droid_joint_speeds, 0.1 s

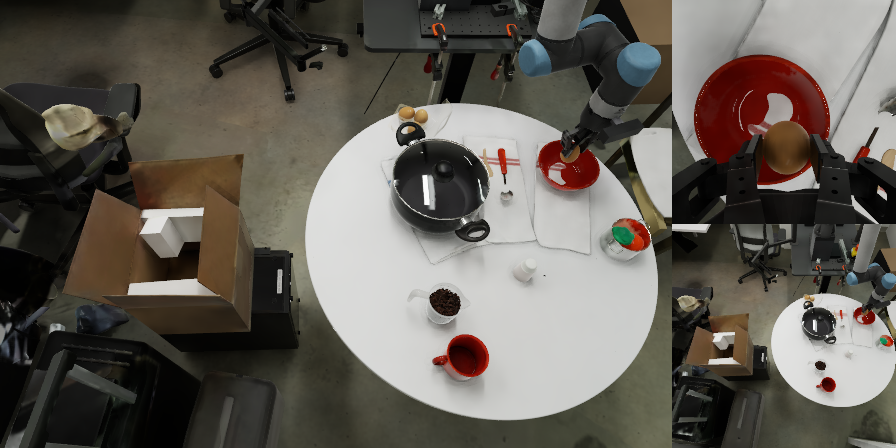R joints -162 -30 105 -165 -90 -1, 501 300 144, 0 0 -100, 33 -94 0, 37. Camera 1234 -305 1106, -47 0 -88, 0 100 0

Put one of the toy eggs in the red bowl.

[0.02, 0.26, -0.19, -0.07, 0.00, 0.02, 1.00]
